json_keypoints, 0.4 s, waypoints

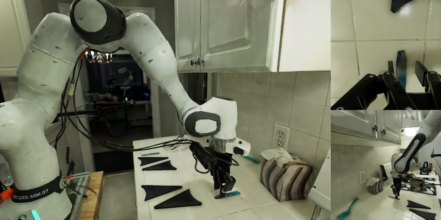R 583 -63 30, -1 0 -100, 2 100 0, 38. Camera 282 -526 462, 22 95 -23, 97 -24 -4
{"arm": {"points": [584.3, -62.7, 150.0, 582.4, -91.8, 30.1, 583.7, -34.1, 29.9]}}

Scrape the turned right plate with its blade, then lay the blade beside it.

{"arm": {"points": [592.1, -63.4, 133.0, 591.5, -92.2, 13.1, 592.5, -35.2, 13.0]}}
